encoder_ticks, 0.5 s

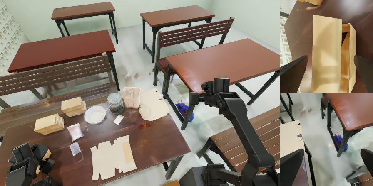R joints -1 70 74 -44 0 0, 354 -407 275, 76 -1 -65, -2 -100 -1, 86. L joints 23 27 21 -43 -15 52, 156 515 90, 49 49 -72, -21 -74 -64, 69. Camera -111 -55 854, 67 -2 -75, -6 -100 -3
2032,2849,2885,1551,2043,2054,86,2307,2350,2286,1558,1877,2636,69

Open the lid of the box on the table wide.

2032,2849,2885,1551,2043,2054,86,2262,2312,2255,1584,1816,2636,55
